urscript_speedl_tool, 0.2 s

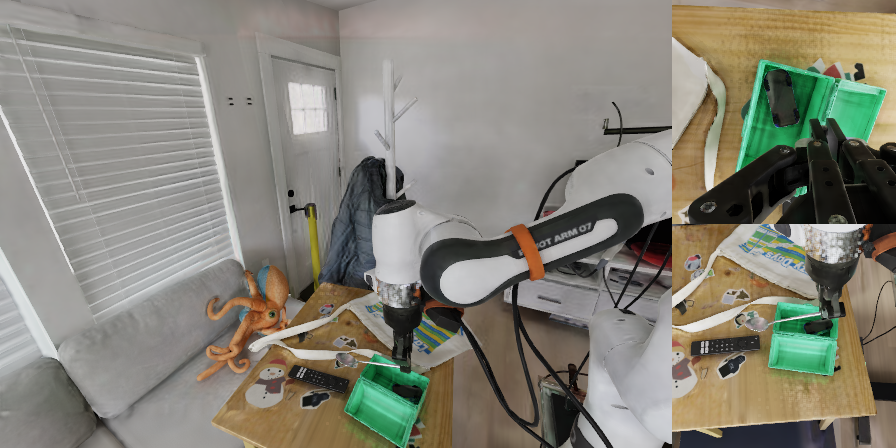R 115 480 429, 6 100 -5, -34 -3 -94, 8. Camera 615, -2 35 94, 100 6 0

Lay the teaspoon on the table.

speedl(in_tool([-0.092, 0.033, 0.011, 0.01, -0.08, -0.13]), a=5)
rq_move(255)
